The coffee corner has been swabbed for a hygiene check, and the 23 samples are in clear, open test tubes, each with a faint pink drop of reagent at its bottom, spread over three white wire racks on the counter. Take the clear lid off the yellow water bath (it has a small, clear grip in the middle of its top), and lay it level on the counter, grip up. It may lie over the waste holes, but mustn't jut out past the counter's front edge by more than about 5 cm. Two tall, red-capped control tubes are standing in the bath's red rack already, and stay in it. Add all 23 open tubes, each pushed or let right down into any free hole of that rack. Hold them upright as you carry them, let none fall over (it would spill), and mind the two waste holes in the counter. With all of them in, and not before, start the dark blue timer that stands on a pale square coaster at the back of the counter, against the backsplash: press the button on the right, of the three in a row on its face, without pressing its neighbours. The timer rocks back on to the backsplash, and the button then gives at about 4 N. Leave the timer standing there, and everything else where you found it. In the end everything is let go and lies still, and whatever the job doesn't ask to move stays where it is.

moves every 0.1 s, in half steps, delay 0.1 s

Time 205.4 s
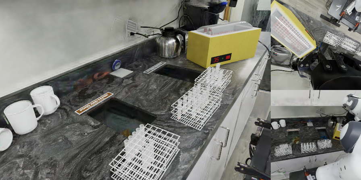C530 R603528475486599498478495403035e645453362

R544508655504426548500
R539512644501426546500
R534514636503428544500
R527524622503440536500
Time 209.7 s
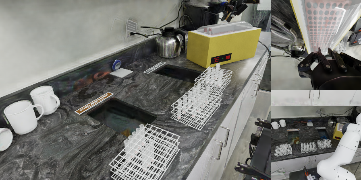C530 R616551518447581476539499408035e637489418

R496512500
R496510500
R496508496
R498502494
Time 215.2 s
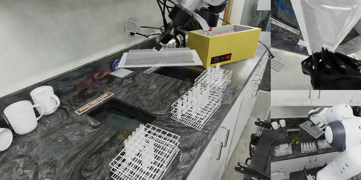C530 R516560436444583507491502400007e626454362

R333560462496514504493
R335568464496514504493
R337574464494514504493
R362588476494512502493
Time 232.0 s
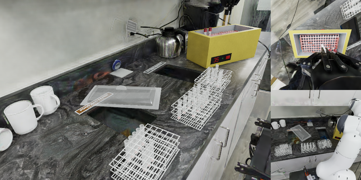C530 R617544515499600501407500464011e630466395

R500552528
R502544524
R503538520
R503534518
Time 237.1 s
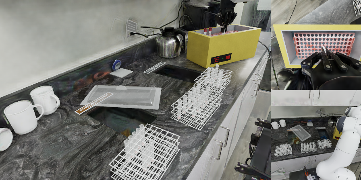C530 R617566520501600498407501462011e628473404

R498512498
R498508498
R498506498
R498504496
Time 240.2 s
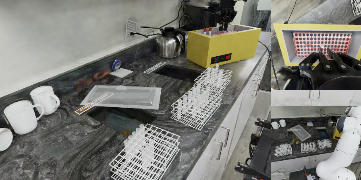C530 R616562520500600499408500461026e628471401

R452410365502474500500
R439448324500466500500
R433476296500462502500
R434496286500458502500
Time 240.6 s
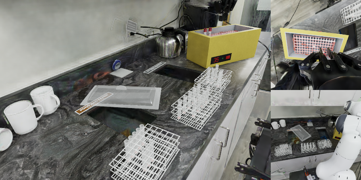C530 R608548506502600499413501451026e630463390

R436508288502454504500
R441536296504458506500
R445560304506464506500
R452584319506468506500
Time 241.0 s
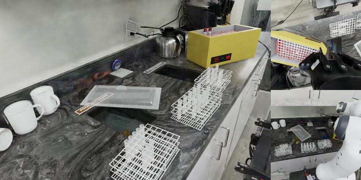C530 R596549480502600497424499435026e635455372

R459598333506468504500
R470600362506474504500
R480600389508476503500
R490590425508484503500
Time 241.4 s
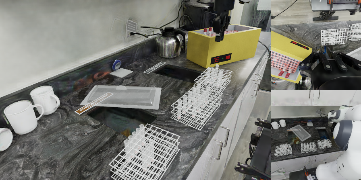C530 R588563458502600497434499425026e639452361

R500580450506490504500
R504564470506494504500
R505554482506496504500
R503546488504496504500
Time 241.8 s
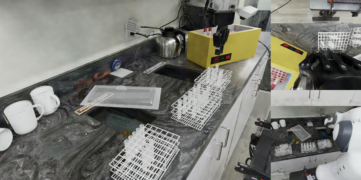C530 R587574452502600498437500422026e638452361

R501540490
R501534490
R499528492
R499524492
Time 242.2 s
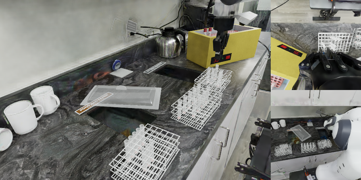C530 R587578451502600498438500421026e637453362

R499520490
R499516490
R499514490
R499510490
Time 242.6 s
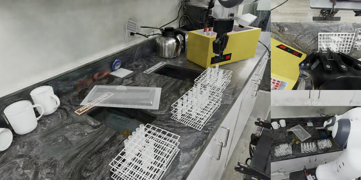C530 R587580451502600498438500421026e636453363

R499510490
R499510490
R499510490
R499508488
R499502490
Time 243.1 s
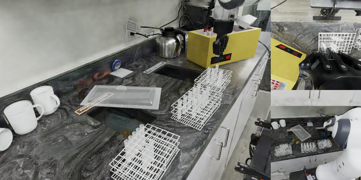C530 R587581451502600499439501421026e636453363

R499498492
R500494494
R500492496
R500492496
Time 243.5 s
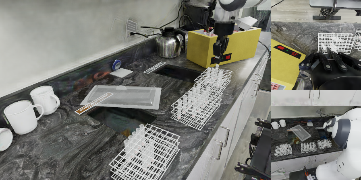C530 R587582451501600500439500421026e636453363

R500494498
hold
hold
hold
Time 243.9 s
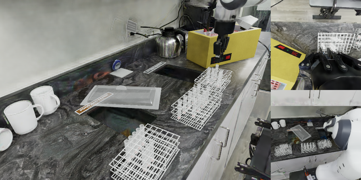C530 R587581450500600500439500421026e637453362

hold
R498504496
R496508494
R496514494
R496520496
R496526500
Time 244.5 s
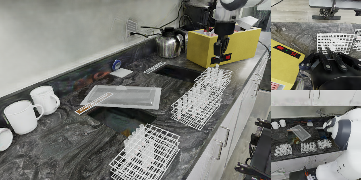C530 R587582449500600500439500421026e637453362

R496534504
R494538506
R495542508
R495538510
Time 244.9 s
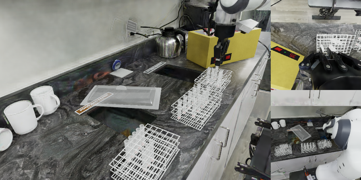C530 R587585448500600500439500421026e637453363

R495534510
R495526510
R495518510
R495514508
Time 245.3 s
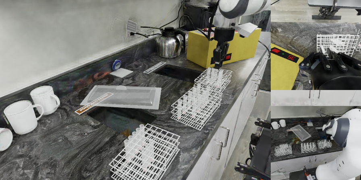C530 R587588448500600500439500421026e635453365

R495512508
R495510508
R495510508
R495510508
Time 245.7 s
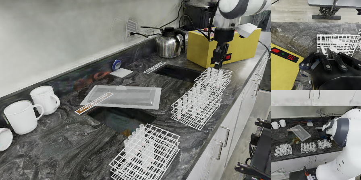C530 R587588448500600500439500421026e635453365

R496508506
R496504506
R496500506
R496496506
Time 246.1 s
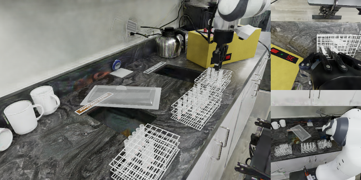C530 R587590449500600500439500421026e634454366

R498496506
hold
hold
hold
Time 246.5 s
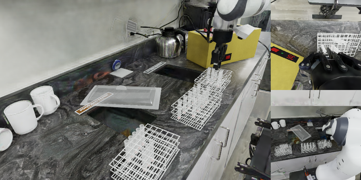C530 R586589450500600500439500421026e634454367

hold
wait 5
R502500498500500500473
R502498500500500500473
R502498500500500500477
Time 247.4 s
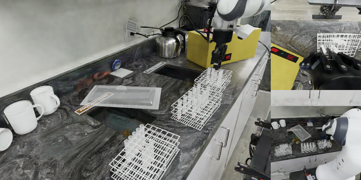C530 R586590449500600500439500421018e633454367

R502498500500500500486
R502498500500500500488
R502498500500500500488
R502498500500500500488
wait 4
R502482500
R504462502
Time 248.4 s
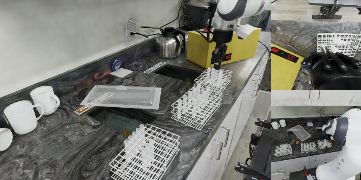C530 R587589450500600500439500421011e634454367

R504444502
R504432502
R506426500
R506426498
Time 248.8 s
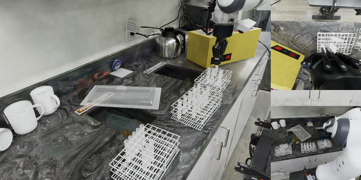C530 R586583450500600499439499421011e636453364

R508426497
R508428497
R510410499
R510392503
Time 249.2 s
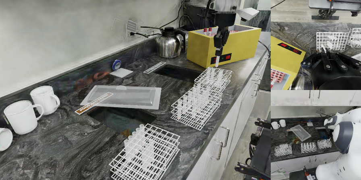C530 R586572450499600498439498421011e640452358

R525374534504508496490
R539364565504516496490
R556374604504524496490
R566388629504530496490
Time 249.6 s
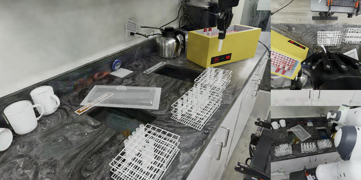C530 R589554454498600499437498422011e643452354

R571416651502534494490
R572442665499534492490
R571472679497538492490
R568494687497540492490
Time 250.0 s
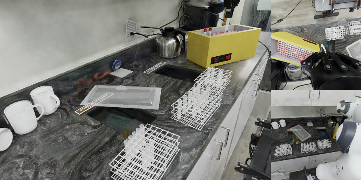C530 R601537473497600501427499432011e642452360

R564508692498542494490
R565512694498542494490
R560514688498542494490
R558514682498542494490
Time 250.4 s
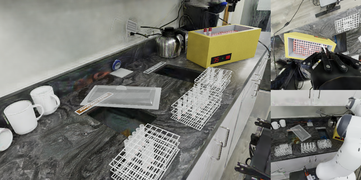C530 R613536497498600501416499446011e635457378

R543538651498534494490
R531560624498526494490
R514576585498518494490
R504578554500512496490
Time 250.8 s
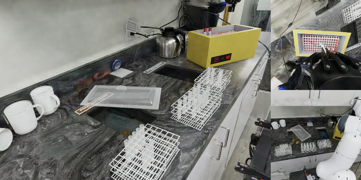C530 R621540516498600500409498458011e631466396

R499566534500510496490
R496554526504508496490
R498540522506508498490
R497536520506508498490
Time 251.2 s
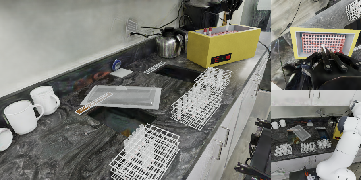C530 R621550520499600498409499459011e630471401

R497532516506508498490
R497530512504508498490
R497528510504508498490
R497526510504508498490
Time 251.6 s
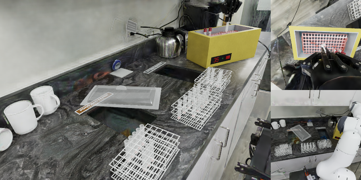C530 R621552521500600498409499459011e629472402

R497522510506508500490
R497520510506508500490
R497518510506508498490
R497516508504508498490
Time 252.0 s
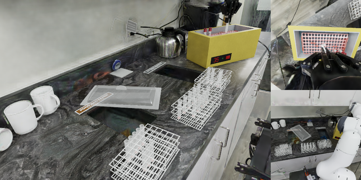C530 R621553521500600498409499460011e629472403

R497514508504508498490
R496514506504506498490
R496510504
R498506502
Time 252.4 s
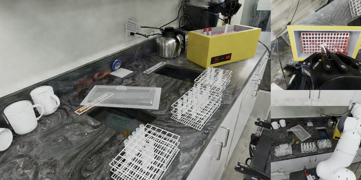C530 R621555522500600500407499462011e629472403

hold
R504498500
R506498500
R506498500
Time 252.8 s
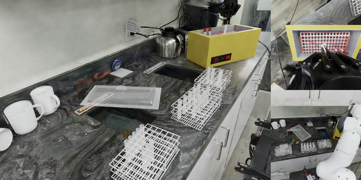C530 R620556522500600500407500463011e629472402

R504498500
hold
hold
hold
R502502498
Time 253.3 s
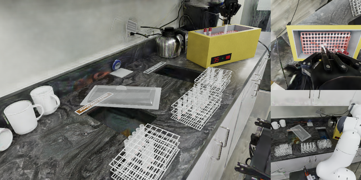C530 R621556522500600500407500463011e629472402

R504504496
R502506496
R502508496
R500510498
R500512498
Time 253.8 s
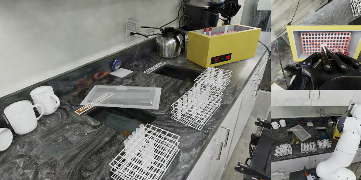C530 R621556522501600500407501463011e629472402

R500514498
R500516498
R500518500
R500520500
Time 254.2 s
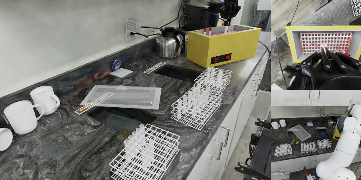C530 R621558521501600500407501463011e628472402

R500516500
R500516500
R498518500
R498518500
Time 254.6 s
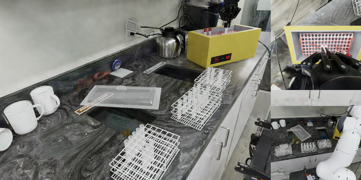C530 R621560521501600500407501463011e628472403

R498520500
R498522500
R498520500
R498522500
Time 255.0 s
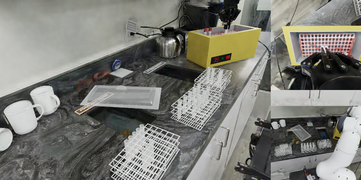C530 R621562521501600500407501463011e628472403

R498522500
R498520500
R498522500
R496522500
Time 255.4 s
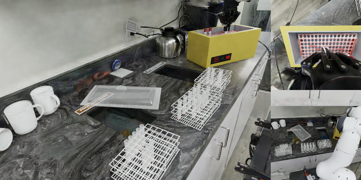C530 R621565521502600500407502463011e628473403

R496522500
R496516500
R496510500
R496506500
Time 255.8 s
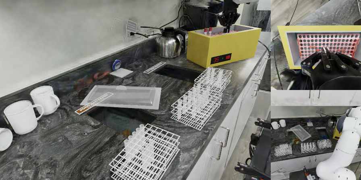C530 R622567521502600500407502463011e628473403

R496504500
R496504500
R496504500
R496504500
R496502500
hold
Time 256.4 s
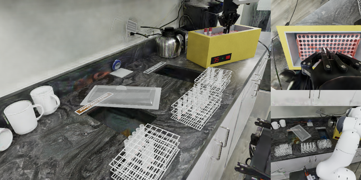C530 R621568521501600500407501463011e628473403

hold
hold
hold
hold
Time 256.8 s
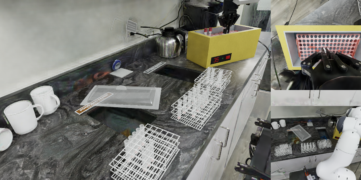C530 R621568521501600500407501463011e628473404

hold
hold
R500498500500500500515
R500498500500500500515
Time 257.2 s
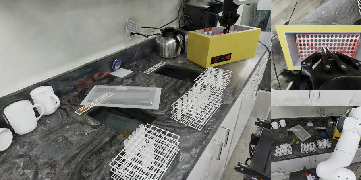C530 R621568521501600500407500463011e628473404

R500498500500500500515
R500498500500500500507
hold
hold
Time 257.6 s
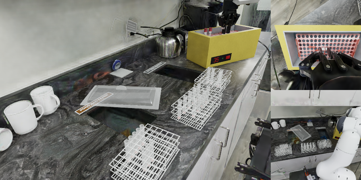C530 R621568521500600500407500463026e628473403

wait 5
R500474502
R500448502
R491406481
R481376457496498500500
R457390407496486498500
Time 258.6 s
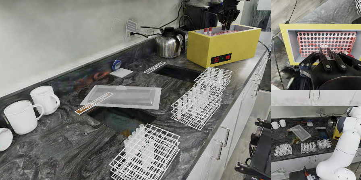C530 R620561521499600501407500462026e628472402

R436420366496476496500
R419460332498470494500
R414488308496468494500
R417500300498466496500
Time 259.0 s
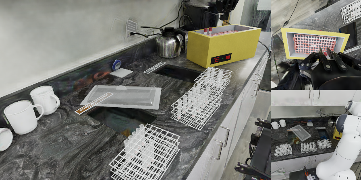C530 R609548508499600500412499452026e630463390

R421504301500466498500
R427516305502470498500
R430528309504472498500
R434554316504474498500
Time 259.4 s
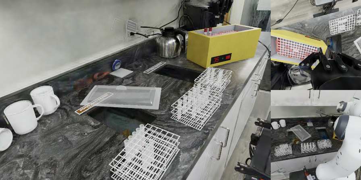C530 R594547482499600498423498437026e634455372

R437576324504476496500
R442588338504478496500
R447590350504480496500
R459590377504482498500
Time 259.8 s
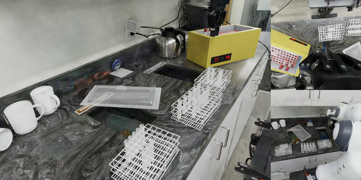C530 R581557458499600498433498426026e639452360

R470588400504486498500
R487582433504494498500
R499578458
R504566476
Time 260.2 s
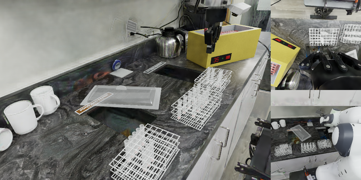C530 R575569444500600499440499420026e639452357

R505560488
R503550492
R502544494
R500536496
